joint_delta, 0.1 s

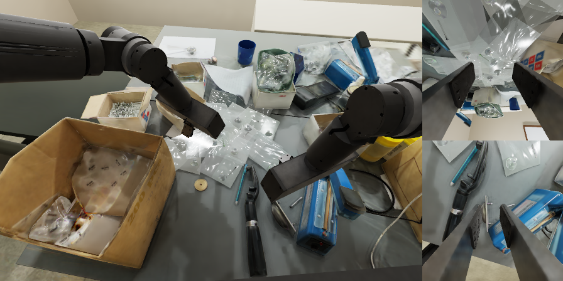R joints 63 111 98 112 21 34 -20, 333 -201 126, 11 -2 -99, 34 -94 6, 24. L joints -39 106 55 -69 21 -38 -3, 533 -15 127, 30 -28 -91, 66 75 -1, 50. Torso joints 501. Base. Head -3 54. Camera 153 -8 585, 59 -4 -81, -6 -100 0

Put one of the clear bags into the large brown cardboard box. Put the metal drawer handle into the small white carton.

R451517532517486420557498 L555528523519512575502499 B500500500
